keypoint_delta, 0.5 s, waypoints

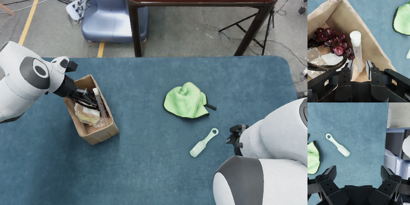R 214 572 71, -2 100 -2, -2 -3 -100, 85. L -252 733 312, 50 86 -9, 84 -51 -21, 26. Camera 876, 0 92 39, 100 0 0

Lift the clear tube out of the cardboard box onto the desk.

L521538494494505505501499506
